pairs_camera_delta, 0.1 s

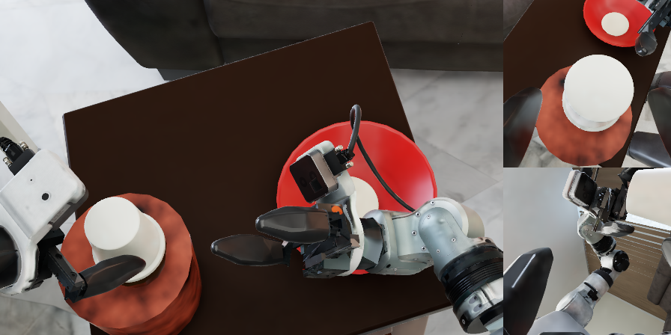R -5 60 714, -89 -8 -44, -44 33 83, 78. L -129 54 711, 61 -13 78, 65 65 -39, 78. Camera 1607, -10 -41 -90

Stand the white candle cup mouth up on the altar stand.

R: position x=+0 y=+0 z=+0 | L: position x=+4 y=+1 z=+4 rotation rx=+0.5 ry=+0.1 rz=+0.6
